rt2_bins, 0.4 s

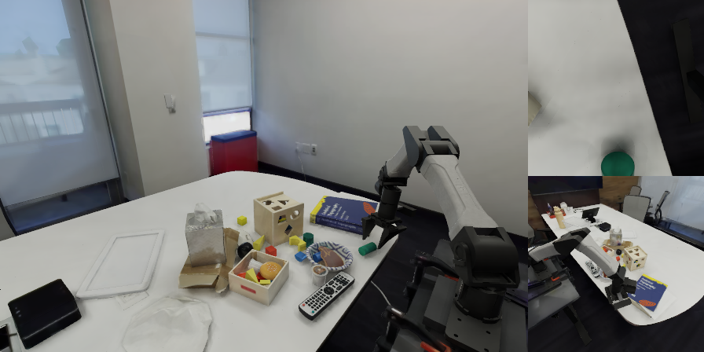R 290 -320 39, 5 13 -99, -94 35 0, 62. Camera 42 539 602, 61 -71 -36, -76 -65 -2

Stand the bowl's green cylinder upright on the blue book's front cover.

0 128 129 120 128 128 128 41
